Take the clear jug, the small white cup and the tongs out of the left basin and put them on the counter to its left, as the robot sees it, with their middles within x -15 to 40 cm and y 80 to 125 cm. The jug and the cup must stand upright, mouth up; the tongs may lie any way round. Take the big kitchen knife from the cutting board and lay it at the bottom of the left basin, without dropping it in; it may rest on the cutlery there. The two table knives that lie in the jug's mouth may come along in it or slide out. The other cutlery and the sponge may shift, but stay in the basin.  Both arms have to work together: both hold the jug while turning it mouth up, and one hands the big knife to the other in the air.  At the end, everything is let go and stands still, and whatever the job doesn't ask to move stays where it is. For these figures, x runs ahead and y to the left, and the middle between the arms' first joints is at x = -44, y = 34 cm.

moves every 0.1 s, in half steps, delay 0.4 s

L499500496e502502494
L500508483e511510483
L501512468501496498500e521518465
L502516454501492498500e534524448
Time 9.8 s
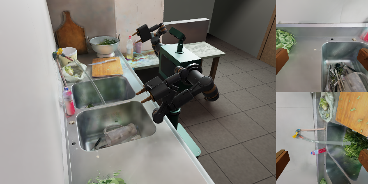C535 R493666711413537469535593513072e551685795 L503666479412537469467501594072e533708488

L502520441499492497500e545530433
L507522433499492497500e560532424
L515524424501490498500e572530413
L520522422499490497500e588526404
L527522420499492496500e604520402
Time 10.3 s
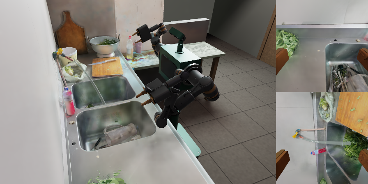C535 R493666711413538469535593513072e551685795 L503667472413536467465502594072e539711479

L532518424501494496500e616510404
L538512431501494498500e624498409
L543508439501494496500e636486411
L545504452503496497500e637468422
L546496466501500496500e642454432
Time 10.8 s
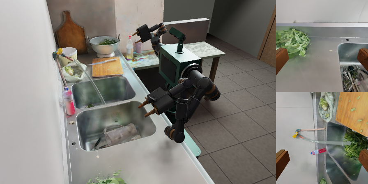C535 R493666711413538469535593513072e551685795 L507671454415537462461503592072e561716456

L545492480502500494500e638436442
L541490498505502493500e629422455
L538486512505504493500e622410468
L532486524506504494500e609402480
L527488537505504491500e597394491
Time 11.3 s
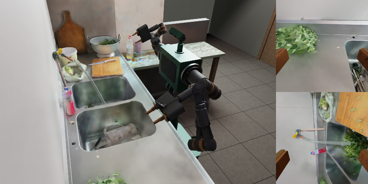C535 R493666711413538469535593513072e551685795 L518670444416539463461502592072e596708435

L521490548506506489500e580390501
L516492555508506490500e567392509
L513496558508506490500e554398515
L509502557508506490500e542406519
L506506553508504490500e529418521
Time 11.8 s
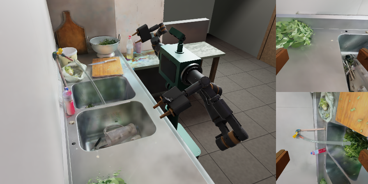C535 R493666711413538469535593513072e551685795 L526667452416546471467498594072e625684429

L504508548506504489500e520424522
L503506537505502493500e513444517
L503504527504500495500e506462513
L501504515e502478507
L499502504e501492503
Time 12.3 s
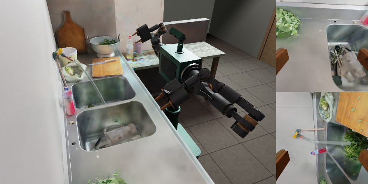C535 R493666711413538469535593513072e551685795 L529667469419556481473493596072e637660433

hold
hold
hold
hold
L497500497501500498500e499496502
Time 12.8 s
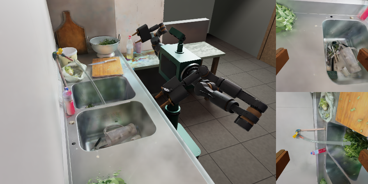C535 R493666711413538469535593513072e551685795 L529669474421559483473492596072e639651436

L491506490498500493500e496484505
L480512480496500488500e492466510
L470520470494500481500e484448515
L461528462492502476500e471434521
L447536457489502471500e454422528
L435544455488504468500e433414533
L422550457484508469500e411414540
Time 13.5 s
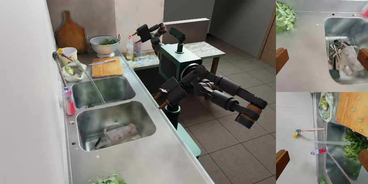C535 R493666711413538469535593513072e551685795 L526670471425564482473496596072e636646437

L411562463482512468500e386422544
L394576474483516466500e358434551
L383592489480522467500e335456557
L373606505479528471500e324482564
L366622530482534472500e315510571
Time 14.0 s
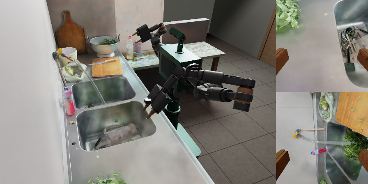C535 R493666711413538469535593513072e551685795 L509680460443579477480514597072e619626446

L364640557484538475500e314540579
L368664588485544477500e317570589
L380678618490548480500e331594596
L401682643493550483500e356610599
L418680662496550488500e380620601
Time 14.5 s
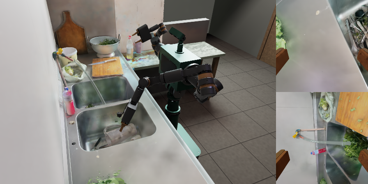C535 R493666711413538469535593513072e551685795 L475706461459588474512533594072e576620463

L441678681502548490500e401626602
L464662683505544493500e428622599
L481644680508540496500e449612592
L498620663508534496500e466598581
L505592638507526498500e480580567
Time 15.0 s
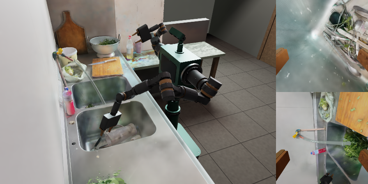C535 R493666711413538469535593513072e551685795 L446752497462591486557535575072e537645488

L508562601506518500500e489556547
L508536560504512499500e496532528
L504514523e498512512
L501504504
hold
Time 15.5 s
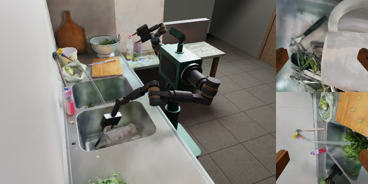C535 R493666711413538469535593513072e551685795 L442782538462593503578530555072e526670509

hold
hold
L496508501500500500473
L490518503502500501473
L492524505504500501482
L492526504503500499494
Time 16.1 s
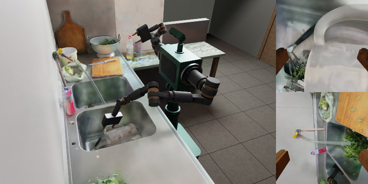C535 R493666711413538469535593513072e551685795 L443786544463593506580529553072e525674512

L493524502
L494524504502500501500
L494520504
L495518502
L495518502
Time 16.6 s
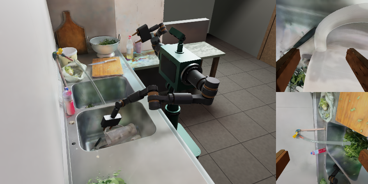C535 R493666711413538469535593513072e551685795 L440790544462592507580528553047e525680513

L495518502
L495518502
L495518502
L495518502
L494520504
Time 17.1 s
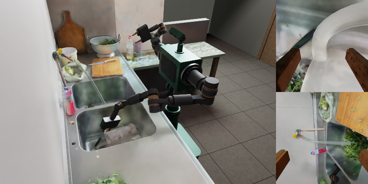C535 R493666711413538469535593513072e551685795 L438795545462592508580529553046e526688514

L499512504500500500460
L501504503500500500460
L500500500502500501463
L500500500502500501473
L501500498500500500473
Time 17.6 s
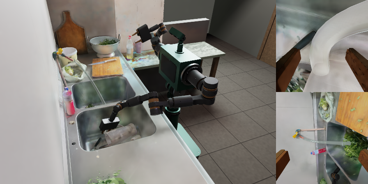C535 R493666711413538469535593513072e551685795 L436799545462592508580529553042e527695517

L500500500500500500473
L503488499
L505478498
L504472495
L502476494
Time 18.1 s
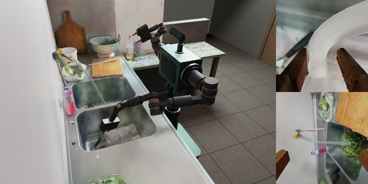C535 R493666711413538469535593513072e551685795 L436800546461592509580529552027e527694517

L500474494
L501472496
L503472497
L502474494
L502474494
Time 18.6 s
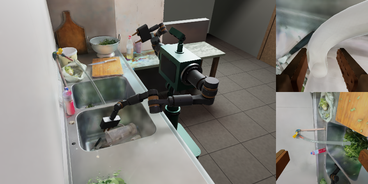C535 R493666711413538469535593513072e551685795 L438795545462592509580528552027e526688514

L503472497
L502470494
L501476496
L501474496
L504472495
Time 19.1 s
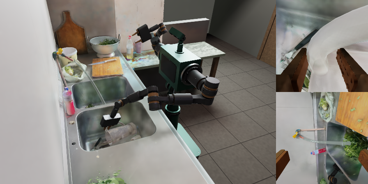C535 R493666711413538469535593513072e551685795 L439788544462592509580528552027e525680512

L504472495
L503474497
L501486498
hold
hold
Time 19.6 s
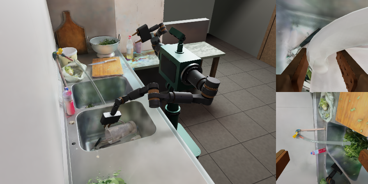C535 R493666711413538469535593513072e551685795 L440781543462592509580528552027e525673509

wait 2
L501482498501500498490e503492492
L502432494503502497490e509464469
L503366491510504497490e521426442
L513306492513510498490e538400420
L530254500516518504490e559382407
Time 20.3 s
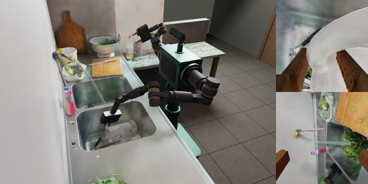C535 R493666711413538469535593513072e551685795 L441778543462592509581528552027e527668507

L554236509514526507490e576384408
L572234511510532512490e586394416
L584262509507532515490e586414427
L579314505505526515490e574438444
L554390503503518510490e548464468
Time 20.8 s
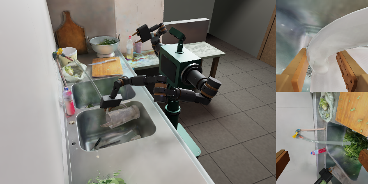C535 R493666711413538469535593513072e551685795 L445740542466592520585522547027e534650492

L522456499501506504490e519486488
L502492501
hold
hold
hold
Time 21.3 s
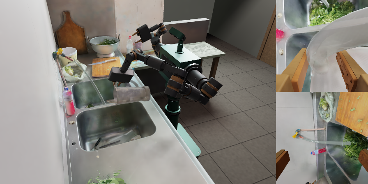C535 R493666711413538469535593513072e551685795 L465685545464587534592529525027e553630475

R501500498e502498501
R502496494501498498500e513488500
R502490488503496497500e525478501
R502484482505494498500e537464498
R501480473508490496500e544450497
R499474468508490495500e550436492
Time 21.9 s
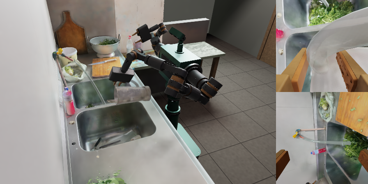C535 R493666711413538468535593513072e552684794 L466685545464587534593528525027e553630475

R495470460510490495500e553418487
R491466450511486498500e550406480
R485462441511484498500e545394470
R478458430513482498500e536378460
R472460418515480499500e524366447
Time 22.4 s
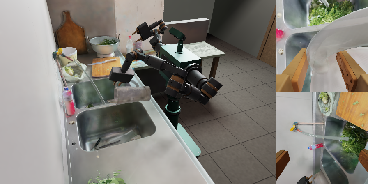C535 R493660703417542463537591521072e562671793 L466685545464587534593528525027e553630475

R465464402517478500500e507354433
R459470389518476502500e489352419
R457480374518472502500e470356406
R455492360516468504500e452362393
R455506348516466504500e435374381
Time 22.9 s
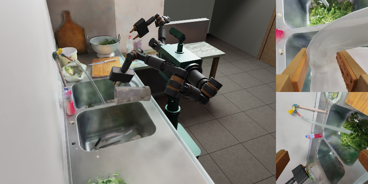C535 R488648683425547454531587538072e571640782 L466685545464587534593528525027e553630475

R462522340514464503500e417388370
R471538334512462502500e406408366
R482550332508460501500e399428363
R494560334504460499500e395450362
R507572339503460499500e394468364
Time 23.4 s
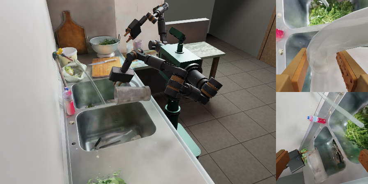C535 R477644646438551440512581557072e560605755 L466685545464587534593528525027e553630475

R522576346499462497500e397488369
R535576357495464496500e405502376
R543572371493468495500e414514386
R547568389491472495500e425522396
R549558405491474495500e437528411
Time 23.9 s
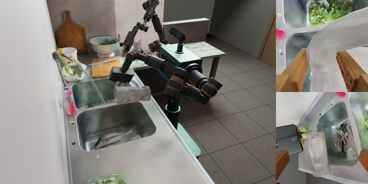C535 R475658601463553423488579560072e534589720 L466685545464587534593528525027e553630475

R547550423491480495500e448528426
R538538442491486495500e459526443
R530528458495488496500e473520458
R519516477499494497500e485512477
R507506492e494504494
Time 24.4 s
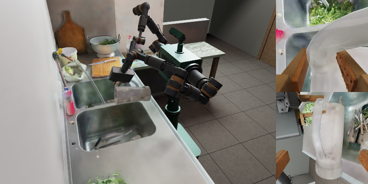C535 R484673573486547413476584549072e514593694 L466685545464587534593528525027e553630475

hold
hold
hold
hold
R502504490500500500475
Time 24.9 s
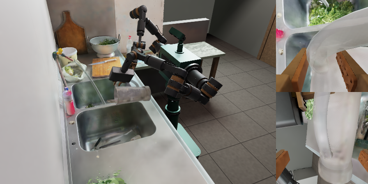C535 R491678563494543410475587543072e508597685 L466685545464587534593528525027e553630475

R500508481502498501475
R500508477503498499484
R500508477503500499495
R500508481
R500508481
R500508483
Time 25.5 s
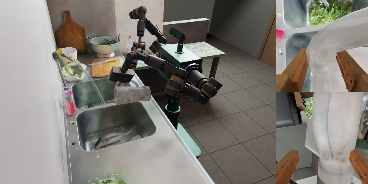C535 R491679560495544410474586544051e508598682 L466685545464587534593528525027e553630475

R499508485
R499508485
R499508485
R499508485
R499508485
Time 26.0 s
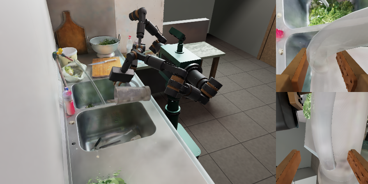C535 R491681555495545411474586545048e507600677 L466685545464587534593528525027e553630475

R501504492500500500460
R501502496500500500460
R500500500500500500461
R500500500500500500473
R500500500500500500476
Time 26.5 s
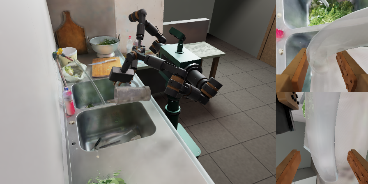C535 R491683552495545411474586545043e507601673 L466685545464587534593528525027e553630475

R502500501500500500476
R500500500500500500476
R497506508492494510490 L499494502491496512490
R496512516482488521490 L498488506484490522490
R495520519481488523490 L502486507480488525490
R493522519483488524490 L502486507478488524490
R491520518483488524490 L504488508478488524490
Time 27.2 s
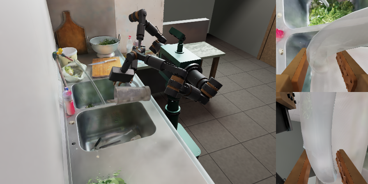C535 R490684552495544411472585544024e507602672 L465685545462586533592531526027e554628476

R489520517482488525490 L502486507478488524490
R488518515483488524490 L502484507478488524490
R485520512483488524490 L501486509478490524490
R484518509481488523490 L502486507478488524490
R483516511481488523490 L501484509478488526490
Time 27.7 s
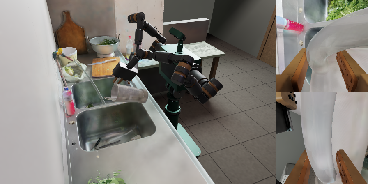C535 R488687556498526403448582523024e503606668 L465681546440579512578555529027e562615484

R482516508481488523490 L501484509478488526490
R481514506481488523490 L501488509478490524490
R481514506483488524490 L500486506478490524490
R477512504483488524490 L499486508478488524490
R475510504480488525490 L500488511478488524490
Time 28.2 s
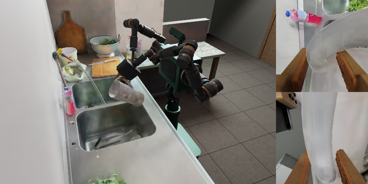C535 R485691559506508401428569501024e492617664 L465678548423563490559577525027e569603503

R478510503480488525490 L501486509478488526490
R477508500481488523490 L501486509478488526490
R477506498481488523490 L501486509478488524490
R477504498480488525490 L500486511478488524490
R474502497480488525490 L500486513478488524490
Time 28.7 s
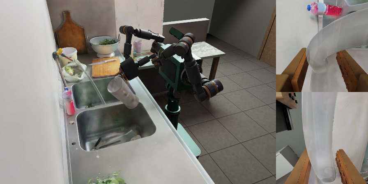C535 R479693560519492402415548480024e482630662 L465674550413539470536592515027e570602524

R474500495482488525490 L500486511478488524490
R475496493482488525490 L500490511478488524490
R475496493480486525490 L501486509478488524490
R477496494481486523490 L500486511477488523490
R486500497489494513528 L501496509487494512490
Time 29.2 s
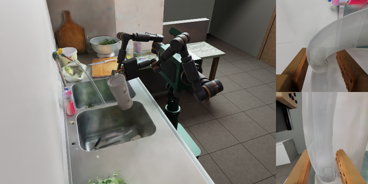C535 R473693559534480408410522462024e475644660 L465669552412510455512599500027e568608547

R494500498499500504528 L501502504
R501500498500500500523
R500500500500500500512
hold
hold
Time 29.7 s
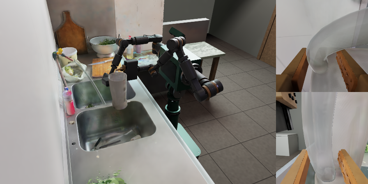C535 R468692558546475415412499452034e472655657 L465667554416487447494599485027e567617562

hold
hold
R495490507
R493482512
R493480514
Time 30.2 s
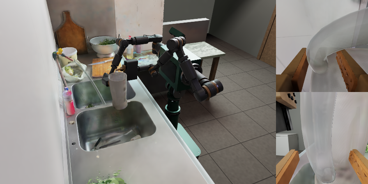C535 R468692558547475415412500452051e472654658 L465667554416487447495599485027e567617562

R493484514
R493486512
R494486511
R495488509
R495490507 L500498500
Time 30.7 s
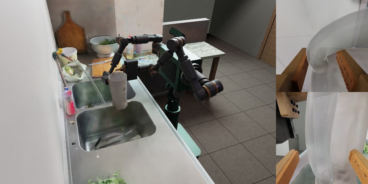C535 R467689560547475415412500452051e472652659 L465667554416487447495599485027e567617562

R495490507 L500496500
R495492507 L500494500
R497492508 L500494500
R497492508
R496494505 L500498500
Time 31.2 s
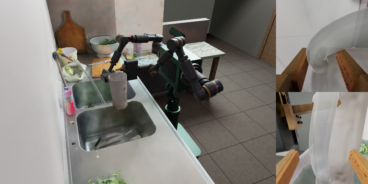C535 R466686563546475415412500452051e472649661 L465666554416487447495599485027e567617562

R497494503e504496495 L500496500
R499494504
R498496506 L500498500
R499496504 L500498500
R497496503 L500496500
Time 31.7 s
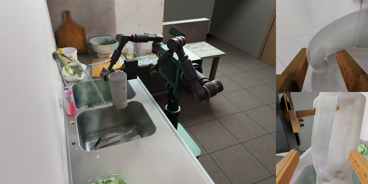C535 R464684564546475415412500452051e472647662 L465665554416487447495599485027e567617562

R497496503
R499498502
R499498502 L500498500
R499496504
R499496504
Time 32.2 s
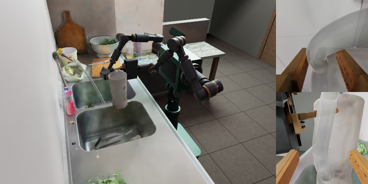C535 R464682565546476415412500452051e473646662 L465664554416487447495599485027e567616561

R499496504 L500498500
R499496502
R499496502 L500496500
R497496503
R497498503
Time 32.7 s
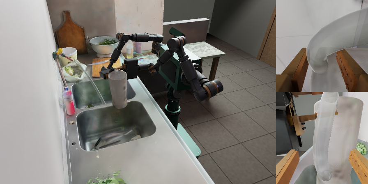C535 R464682566546476415412500452051e473646663 L465664554416487447495599485027e567616561

hold
hold
hold
hold
L497492486501496503490e496500494
